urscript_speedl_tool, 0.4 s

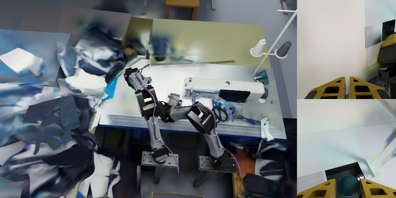R 177 1338 697, 44 45 78, 90 -17 -40, 21. L 11 1290 718, 55 83 0, 82 -55 -16, 0. Camera 1369, 0 88 48, 100 0 0

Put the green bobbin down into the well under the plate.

speedl(in_tool([-0.007, 0.005, 0.024, 0.01, 0.01, 0.00]), a=5) # right
rq_move(211) # right
speedl(in_tool([0.000, 0.000, 0.000, 0.00, 0.00, 0.00]), a=5) # left
rq_move(255) # left
